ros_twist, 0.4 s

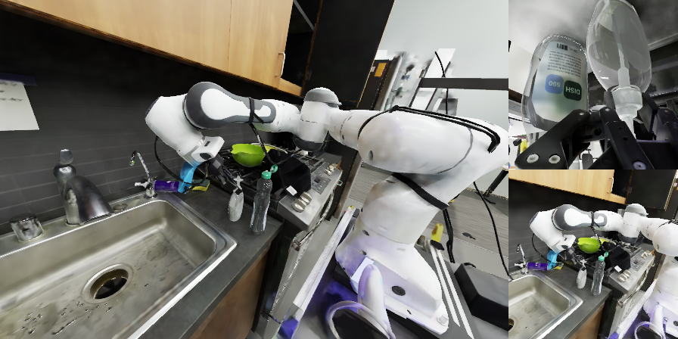R 413 70 94, -34 -60 -72, 85 -52 3, 31. Camera 73 444 382, 55 -74 -38, -77 -63 13

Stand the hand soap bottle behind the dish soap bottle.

twist: {linear: {x: 0.000, y: 0.001, z: -0.001}, angular: {x: 0.01, y: 0.00, z: -0.01}}
gripper: {position: 0.070}
